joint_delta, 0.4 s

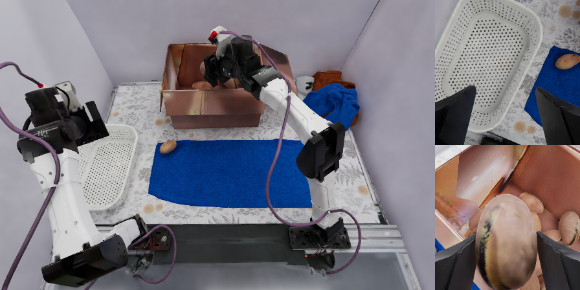R joints 33 123 124 -20 -10 -5, 510 52 302, 69 65 -32, 69 -72 4, 59. L joints 23 64 83 -62 0 0, 249 411 303, 68 29 -68, 39 -92 0, 69. Camera -126 23 852, 51 2 -86, 0 -100 -2

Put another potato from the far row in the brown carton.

R480530531528501522459 L500500500500500500501
